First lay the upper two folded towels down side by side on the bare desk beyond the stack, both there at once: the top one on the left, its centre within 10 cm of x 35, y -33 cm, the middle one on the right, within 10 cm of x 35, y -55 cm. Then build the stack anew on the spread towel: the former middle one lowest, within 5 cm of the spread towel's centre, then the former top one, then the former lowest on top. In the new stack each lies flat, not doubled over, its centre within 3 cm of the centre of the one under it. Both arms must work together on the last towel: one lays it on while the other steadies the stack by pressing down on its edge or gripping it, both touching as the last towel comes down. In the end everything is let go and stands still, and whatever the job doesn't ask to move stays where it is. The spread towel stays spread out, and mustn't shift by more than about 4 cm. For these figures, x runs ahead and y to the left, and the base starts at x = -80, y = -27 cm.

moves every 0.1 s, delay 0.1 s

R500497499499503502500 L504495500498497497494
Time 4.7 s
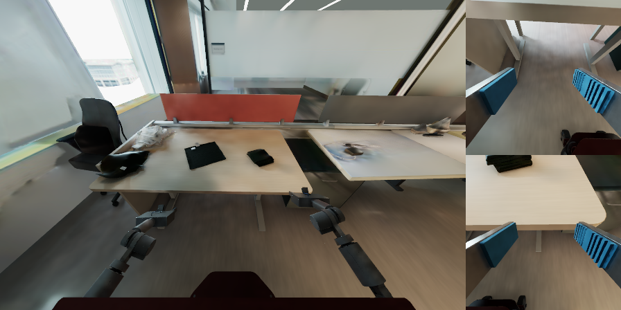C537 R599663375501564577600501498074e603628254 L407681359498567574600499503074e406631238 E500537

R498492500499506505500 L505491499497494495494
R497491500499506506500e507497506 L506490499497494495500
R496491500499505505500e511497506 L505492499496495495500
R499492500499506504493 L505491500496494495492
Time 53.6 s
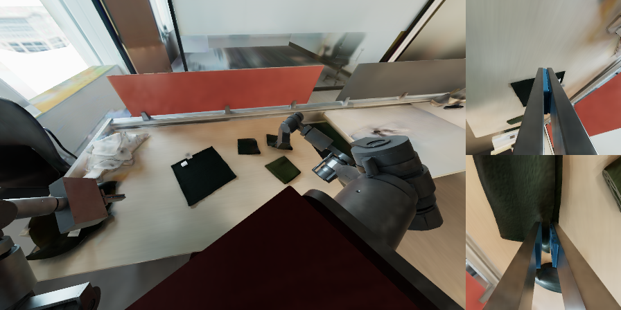C550 R576662407500594533481532407009e607602328 L391626301512588546445467577000e399606227 E466550

R498513497497500498492
R498513498497500498492
R498513498497500498492
R498511498497499499492
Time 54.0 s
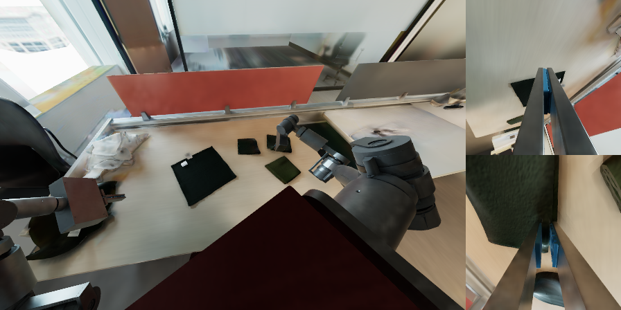C550 R575668406504596528482528406009e604603329 L391626301512588546445467577000e399606227 E466550

R498510498498499499492
R499508498498500499492
R499503499499500500526
R499500500500500500526
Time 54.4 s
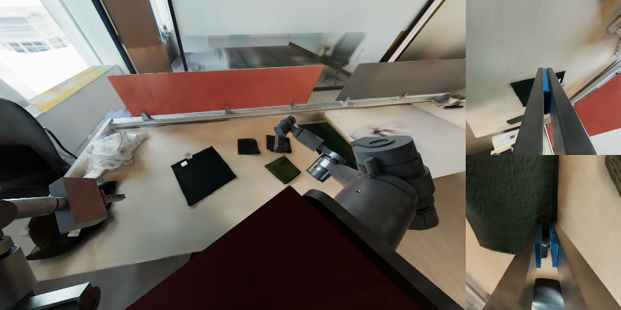C550 R575670405504596526483526405023e602603330 L391626301512588546445467577000e399606227 E466550

R500501500500500500510
hold
hold
hold
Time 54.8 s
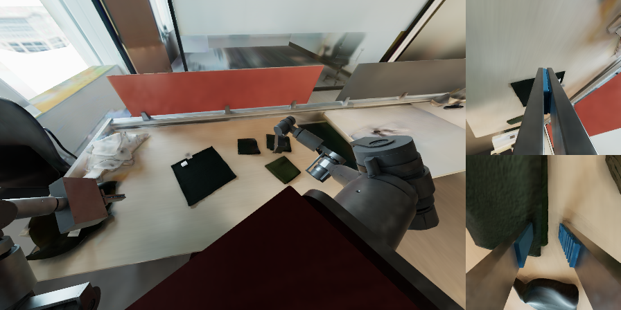C550 R574671405504596526483526405034e602603330 L391626301512588546445467577000e399606227 E466550

R500490500
R500480500
R500479500
R500481500
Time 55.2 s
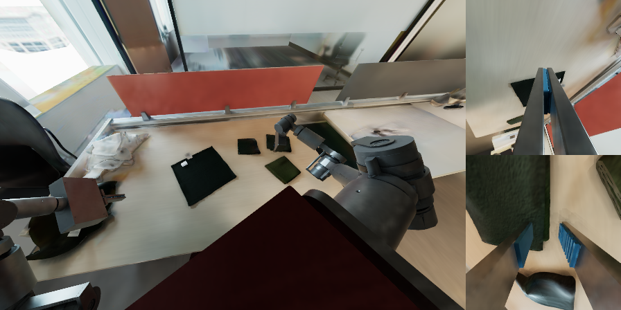C550 R574665405504597526484526405034e602602331 L391626301512588546445467577000e399606227 E466550

R501490500
R500498500
hold
hold
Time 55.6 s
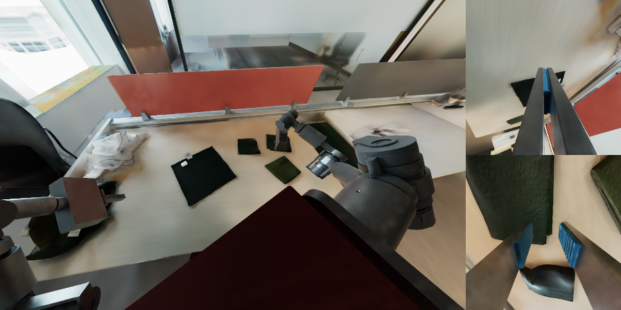C550 R574662405504597526483526405034e602601332 L391626301512588546445467577000e399606227 E466550

hold
R501502501499500500500
R501504501498500500500
R500504501497500500500
R500504501497500501500
R500504501498500501500
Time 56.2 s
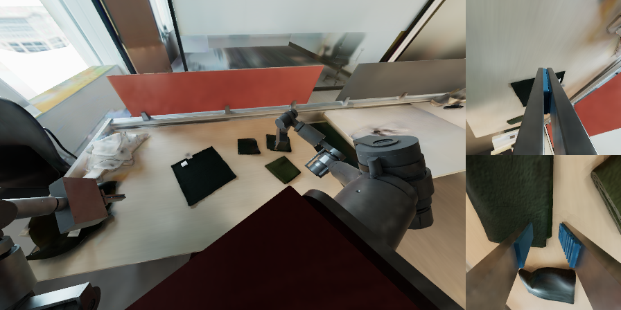C550 R575664406504597522483522404034e601600333 L391626301512588546445467577000e399606227 E466550

R500504501498501500500
R500504501497500500500
R500504501497500501500
R500504502498500501500
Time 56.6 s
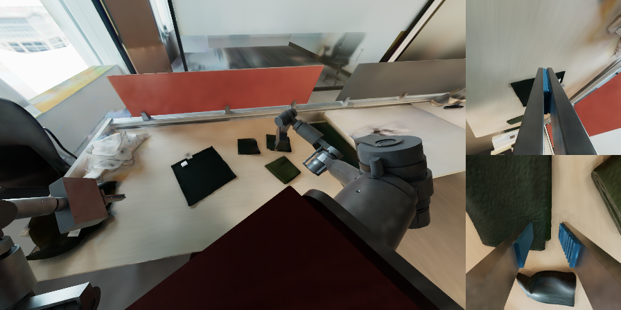C550 R575665406503598518482518403034e599599335 L391626301512588546445467577000e399606227 E466550

R500504501498500500500
R500504501497500500500
R500504501497500501500
R500502501
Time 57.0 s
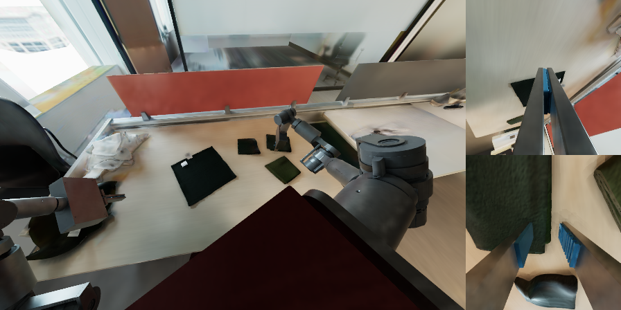C550 R575667406503599514482514403034e597599336 L391626301512588546445467577000e399606227 E466550

R500503501
R500504500
R500504500
R500505500
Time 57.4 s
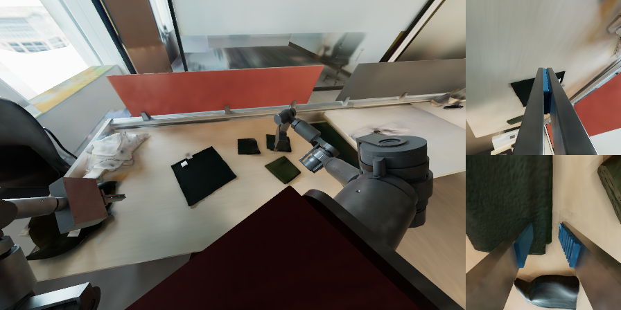C550 R575668407502599514482514403034e596599336 L391626301512588546445467577000e399606227 E466550

R499505500
R500504500
R500504500
R500505500
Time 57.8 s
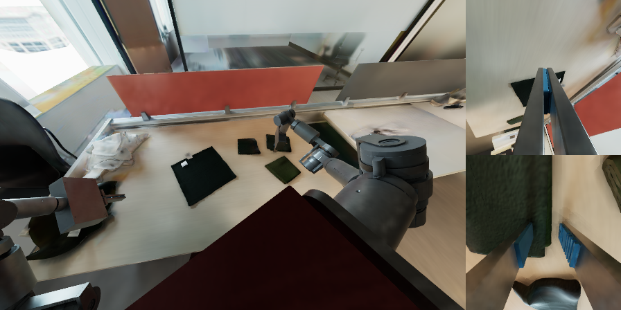C550 R575670407502599514481514403034e596599336 L391626301512588546445467577000e399606227 E466550

R500505500
R500500500
R500500500
hold
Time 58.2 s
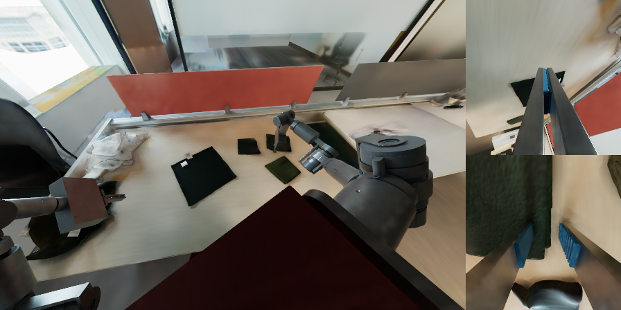C550 R575671407502599514482514403034e595599336 L391626301512588546445467577000e399606227 E466550

R500500500
R500499499
R500498499
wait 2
R500500500500500500466
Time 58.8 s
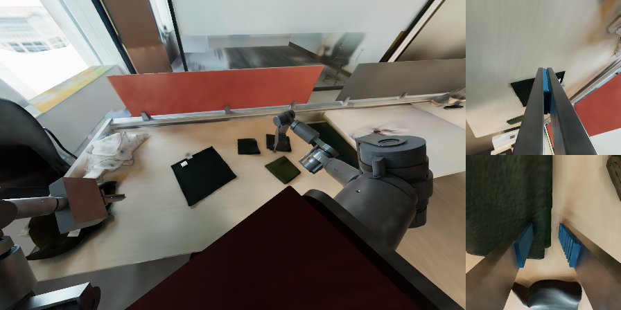C550 R575671407502599514482515403034e596599336 L391626301512588546445467577000e399606227 E466550

R500500500500500500466
R500500500500500500489
R500501499500500500492
R500500499500500500492
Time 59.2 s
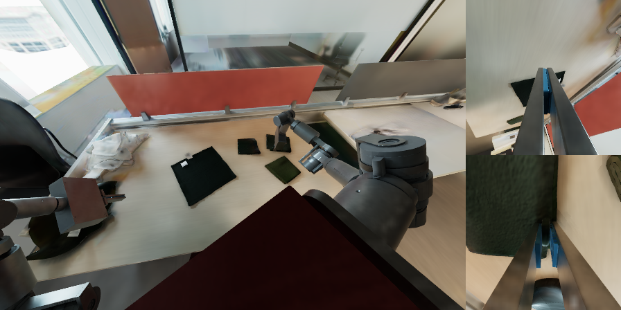C550 R575670407502599515482515403009e596599336 L391626301512588546445467577000e399606227 E466550

R500500500500500500492
R500485502502500499492
R501470503505500499492
R503458508508500506492
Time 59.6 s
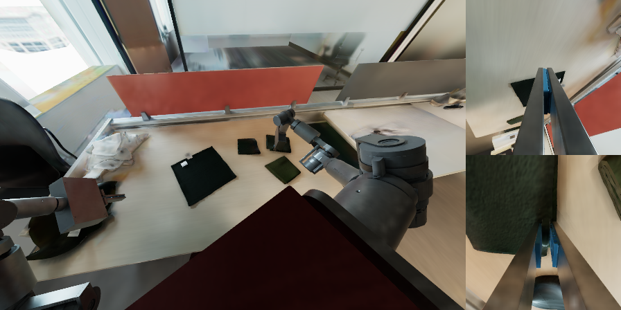C550 R574664407503598518482518403009e599598335 L391626301512588546445467577000e399606227 E466550

R506450511509500512492
R512449516510501514492
R514450519510501514492
R518451521509502514492
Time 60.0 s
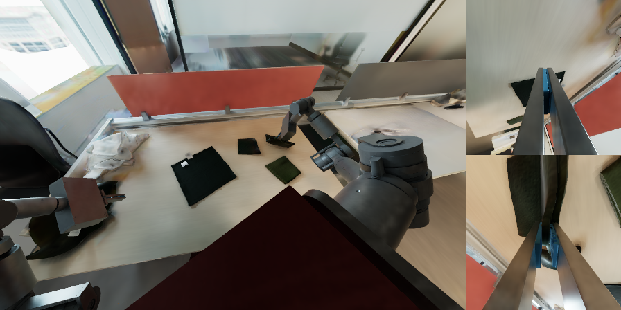C550 R579643413484594531477527407009e609594333 L391626301512588546445467577000e399606227 E466550

R522452522509502514492
R522453522509503515492
R522453523509503515492
R518453521510504514492
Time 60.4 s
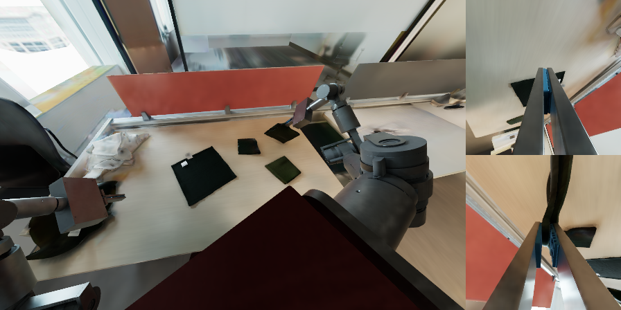C550 R588622423465583544467533412009e616589333 L391626301512588546445467577000e399606227 E466550

R514452520510505514492
R511458517510506512492
R508463515511507511492
R504481508506503505492
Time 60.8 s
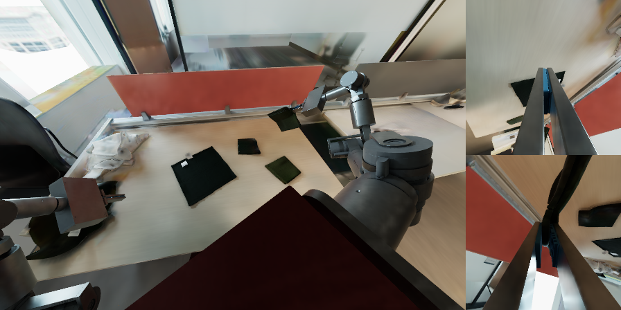C550 R593604431456567560453539421009e619586332 L391626301512588546445467577000e399606227 E466550

R501496501
hold
hold
hold
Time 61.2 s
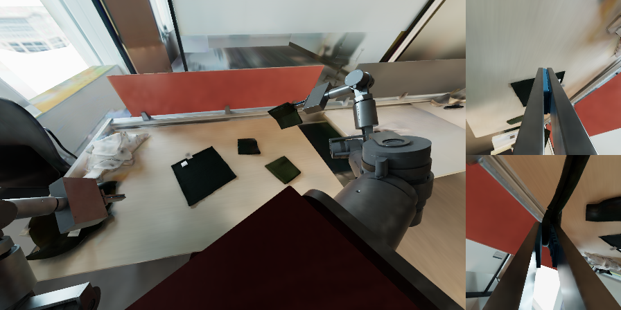C550 R593602432456565561452540422009e619587332 L391626301512588546445467577000e399606227 E466550

R482505501500498500492e494505502
R437514502500492500492e476514510
R388520498501484500492e456520517
R363516488503480500492e445521517
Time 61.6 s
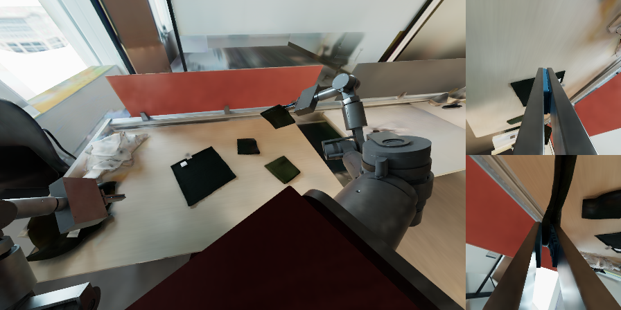C550 R567608432449566555462540417009e610591335 L391626301512588546445467577000e399606227 E466550

R371508479503481501492e447517513
R414502481502487501492e464510507
R466499491501495501492e486504502
R495499498
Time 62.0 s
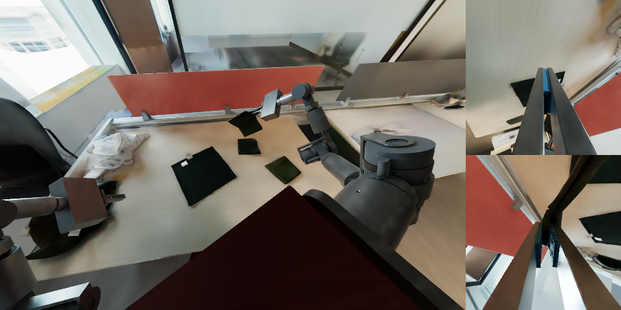C550 R529610425438563546479543412009e595596339 L391626301512588546445467577000e399606227 E466550

hold
hold
hold
hold
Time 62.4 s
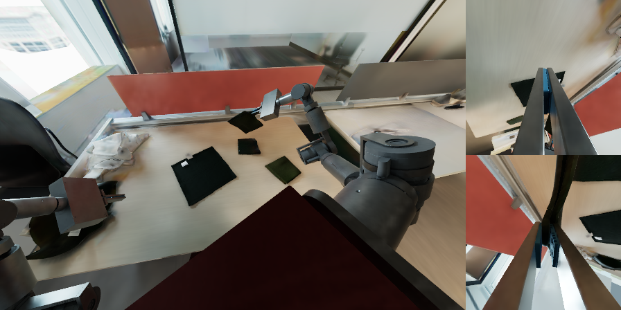C550 R529610425438563546478543412009e594597339 L391626301512588546445467577000e399606227 E466550

R485505496500498500492e493503500
R448516483500493499492e475509500
R406524464500488499492e454515497
R381523445501484500492e441518492
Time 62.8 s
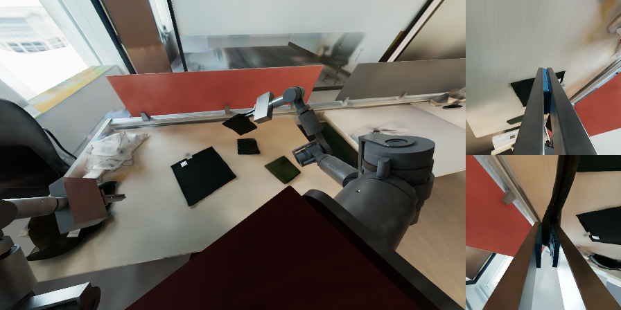C550 R508615418435564541487543411009e584600338 L391626301512588546445467577000e399606227 E466550

R379516433503483501492e440516487
R398507433503485502492e449512485
R436501453502490502492e467506489
R477500482501496501492e487502495
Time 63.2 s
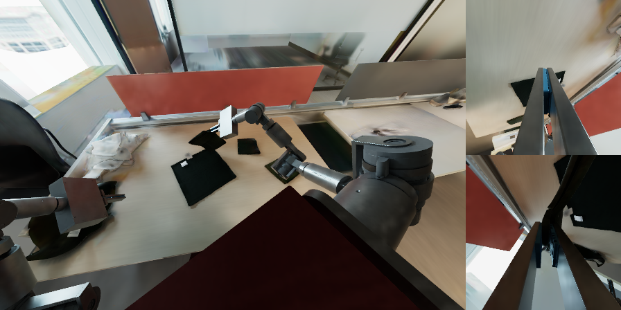C550 R465620392426561527506546412009e565605334 L391626300512588546444467576000e399606227 E466550

R497500497
hold
hold
hold
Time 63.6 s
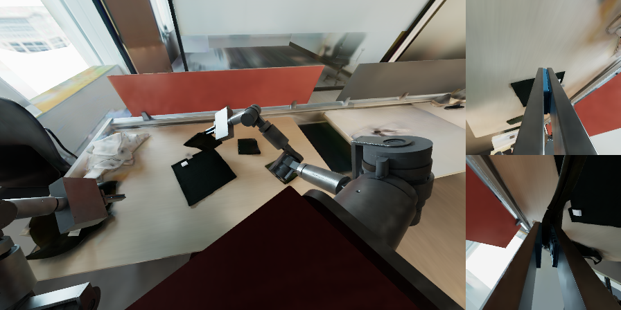C550 R465620391425561527505547412009e563605333 L391626301512588546445467577000e399606227 E466550

hold
hold
hold
hold
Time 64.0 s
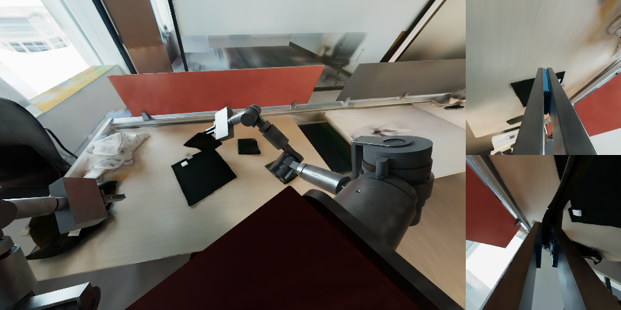C550 R465620392425561528505547412009e563606333 L391626301512588546445467577000e399606227 E466550

hold
R500504496500500499492
R501509492
R502510491500499498492
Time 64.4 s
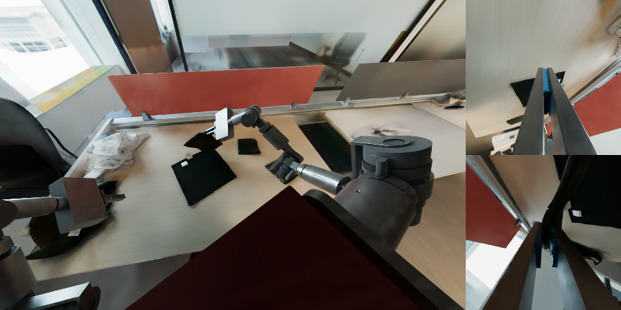C550 R465621390426561528505547412009e563606332 L391626301512588546445467577000e399606227 E466550

R502510491
R502510491500499498492
R502511490
R501509492
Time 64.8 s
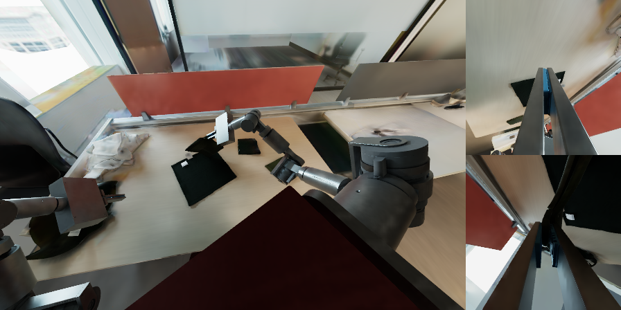C550 R466626386427563527508547412009e564609330 L391626301512588546445467577000e399606227 E466550

R500506490501499497492
R500503487501499496492
R499502486500499496492
R499503487500499496492
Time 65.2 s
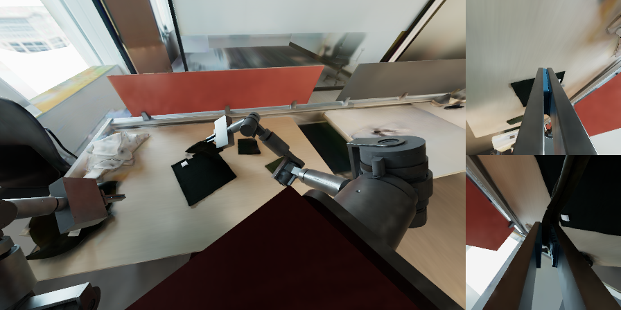C550 R466627380430567526512547413009e564610328 L391626301512588546445467577000e399606227 E466550

R499503487501499497492
R499503487501499497492
R499503486500499496492
R499502488500499496492
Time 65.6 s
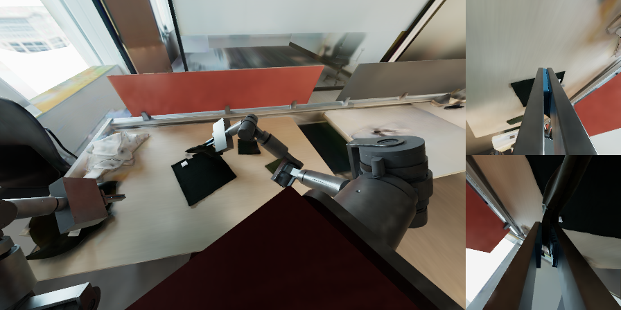C550 R466629375434571526516546413009e562610328 L391626301512588546445467577000e399606227 E466550

R499503488500499496492
R498505488500499496492
R497505488501499496492
R498505487501499496492
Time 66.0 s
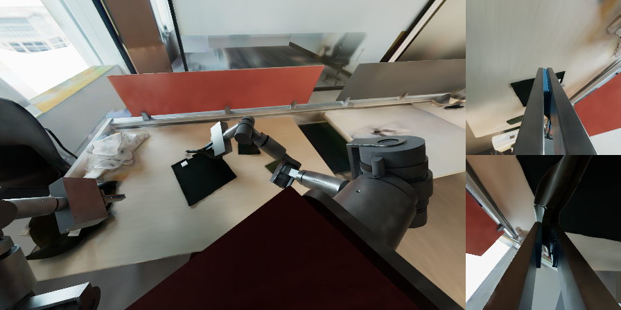C550 R465631370438574525520546413009e560610327 L391626301512588546445467577000e399606227 E466550

R498505487501499496492
R498505488500499496492
R498505488500499496492
R498505489501499497492
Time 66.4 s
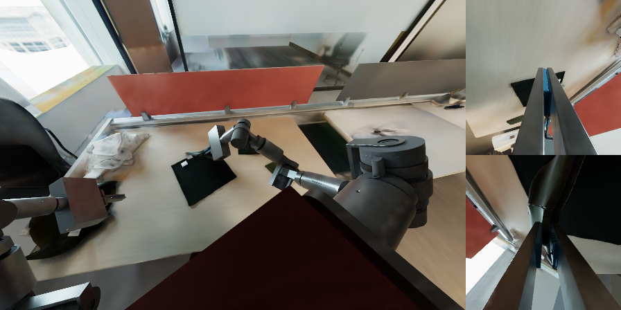C550 R464633364442578524524545414009e557610326 L391626301512588546445467577000e399606227 E466550

R497506489501499497492
R497507489500499496492
R497508489500499495492
R497508489500500495492
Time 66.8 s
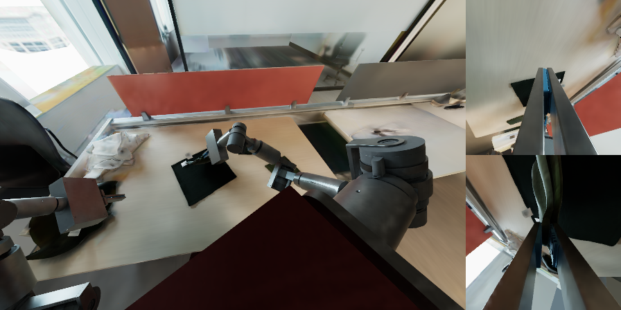C550 R463636360446581524528544415009e554610325 L391626301512588546445467577000e399606227 E466550

R497508489501500496492
R497508489501499496492
R498508489500499495492
R498507490500499496492
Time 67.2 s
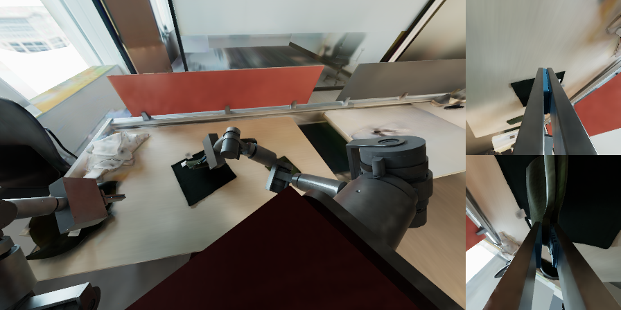C550 R462639355452584524532543415009e551610323 L391626301512588546445467577000e399606227 E466550

R497508491501499496492
R498510491501500495492
R498510491500500495492
R498510492500499496492
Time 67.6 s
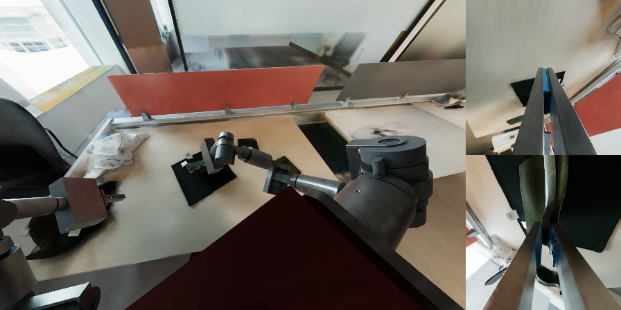C550 R461643351458587525535541416009e547609321 L391626301512588546445467577000e399606227 E466550

R497510491500499496492
R498510491500499495492
R498510491501499495492
R498508493501500496492
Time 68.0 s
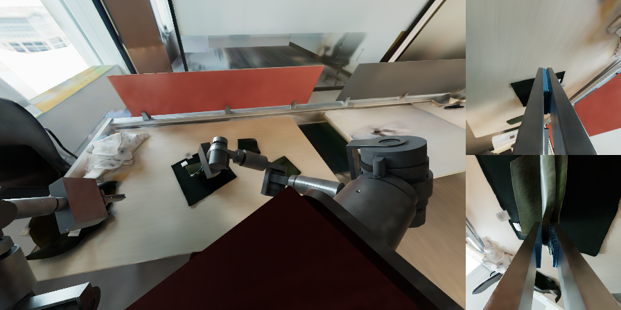C550 R460648347464590525539539416009e544608320 L391626301512588546445467577000e399606227 E466550

R498509494500500496492
R499511494500500496492e496495503
R499512494501500496492e496495504
R499512495501499495492
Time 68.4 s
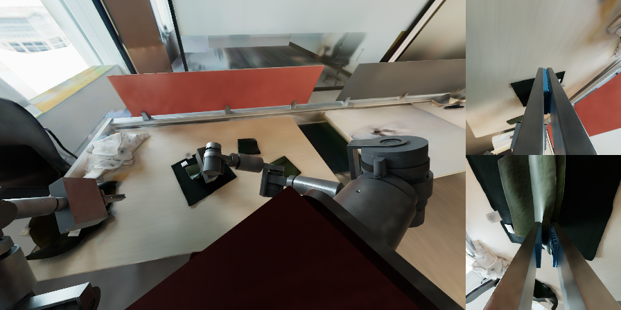C550 R460652344469592525541537417009e541607319 L391626301512588546445467577000e399606227 E466550

R499512494500499495492
R498512493500500496492
R498512494501500495492
R499510495501499496492
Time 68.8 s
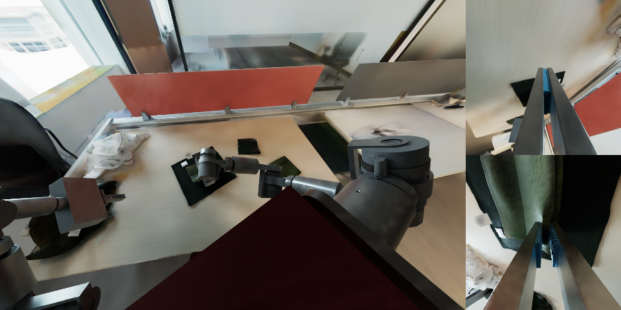C550 R459658342477594526545534417009e538606318 L391626301512588546445467577000e399606227 E466550

R499510496500499497492e496495504
R500513496499500497492e496493505
R500513497498500496492
R500513497498500496492
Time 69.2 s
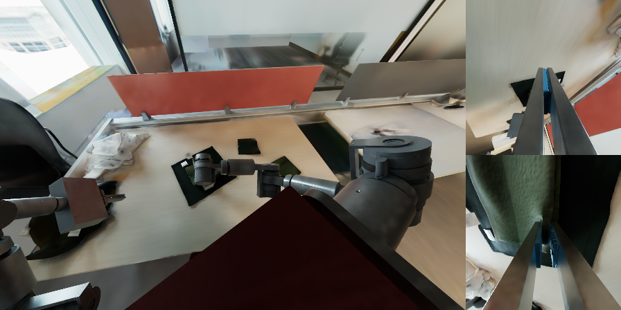C550 R459664340482595524546530417009e535604318 L391626301512588546445467577000e399606227 E466550

R500513497499500497492
R500513496499500497492
R500513496499500496492
R500512496499499497492
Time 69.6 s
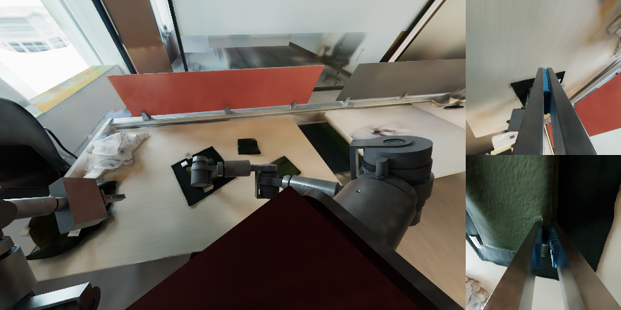C550 R460669339487596523548526416009e533603317 L391626301512588546445467577000e399606227 E466550

R500506498499499499526e498496503
R500501499500500499526e500496505
R500500500500500500510
hold
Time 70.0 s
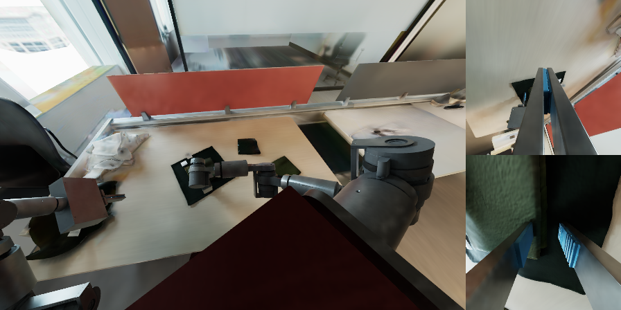C550 R459670338487597522549526417034e532601317 L391626301512588546445467577000e399606227 E466550

hold
hold
R500489500
R500478500
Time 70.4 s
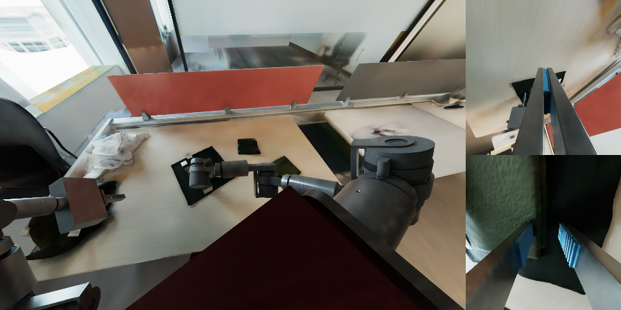C550 R459669338488597522549525417034e532601318 L391626301512588546445467577000e399606227 E466550

R511467511499506500500
R521459521498512499500
R525456525497513499500
R525456524497513499500
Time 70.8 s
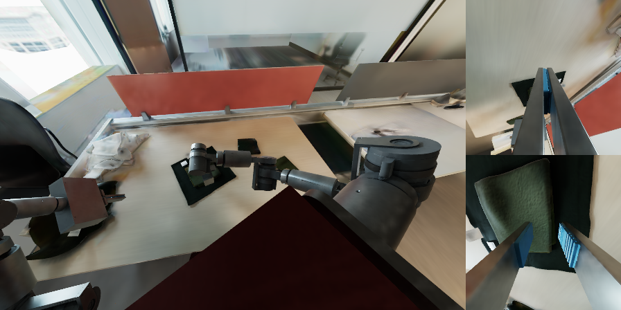C550 R466652345492598520537522410034e533597323 L391626301512588546445467577000e399606227 E466550

R513476515499508500500
R502495504
R500500500
hold
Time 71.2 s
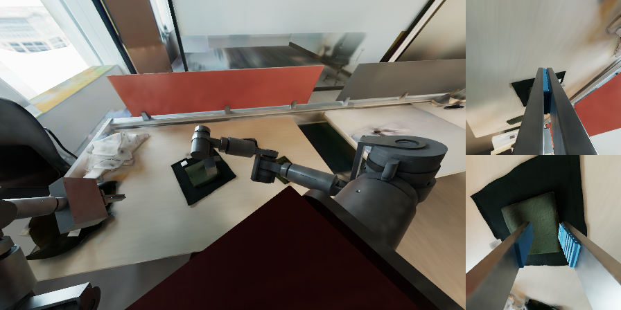C550 R470646349493598520531521407034e536594328 L391626301512588546445467577000e399606227 E466550

hold
R508504512499502500500e506501504
R530516543497507499500e521504514
R559529576495512498500e539506523
R586534593496516499500e552507525
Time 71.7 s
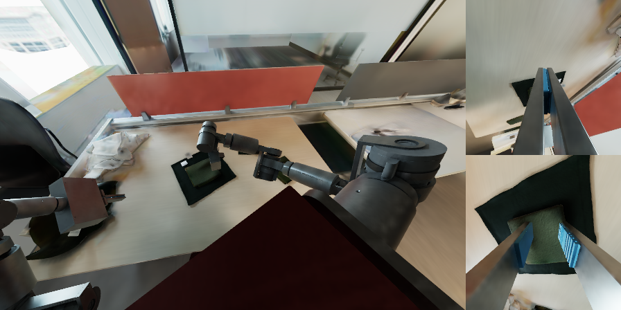C550 R483653367496599516522516404034e544595332 L391626301512588546445467577000e399606227 E466550

R601531590497518499500e557506522
R596524572498515499500e550502517
R564514542500509500500e533501509
R525505515500504500500e513501503
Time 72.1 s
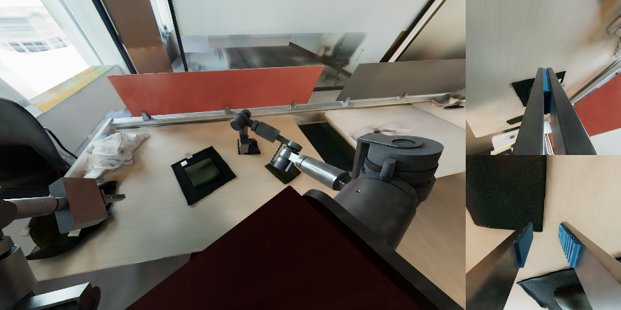C550 R522663397501599513501513401034e562597340 L391626301512588546445467577000e399606227 E466550

R504500502
hold
hold
hold
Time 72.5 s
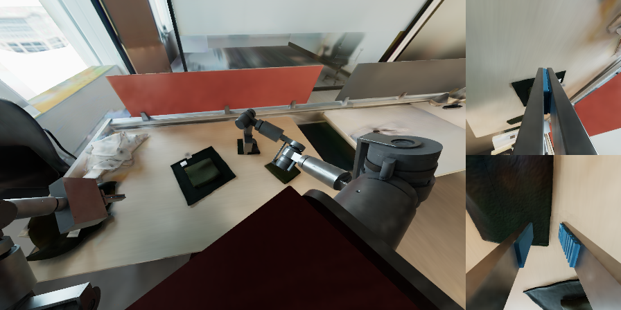C550 R522664397501599513501513401034e563597340 L391626301512588546445467577000e399606227 E466550

R499502501
R498504501
R497504501500501500500
R497503501
R498503501501501500500
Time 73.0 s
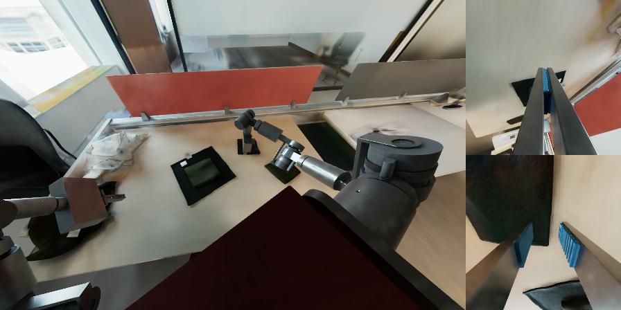C550 R521665397500599513500513401034e562597340 L391626301512588546445467577000e399606227 E466550

R498504501
R498504501
R498504500500501500500
R498504500
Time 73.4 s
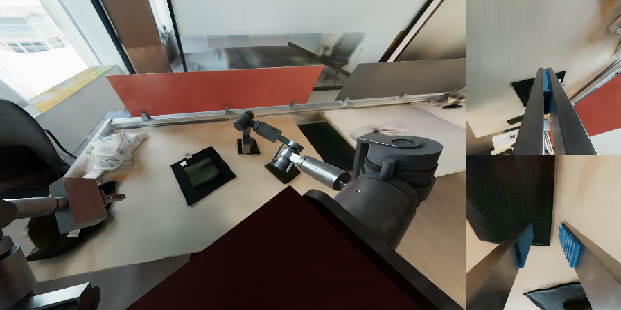C550 R520666398500599514499514401034e562597339 L391626301512588546445467577000e399606227 E466550

R498504501
R498503501500501501500
R498504500
R500504500
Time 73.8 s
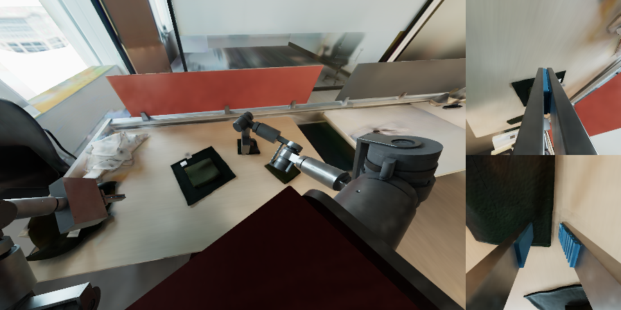C550 R519668398500599514498514401034e561597339 L391626301512588546445467577000e399606227 E466550

R500504500
R500505500e494503497
R500505500
R500504500
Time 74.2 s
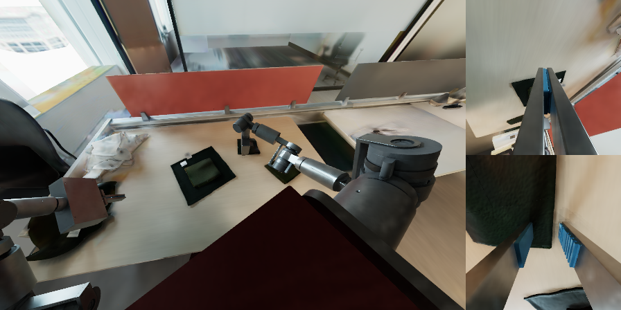C550 R519670398500599514498514401034e560598338 L391626301512588546445467577000e399606227 E466550

R500504500
R500500500
R500500500
hold
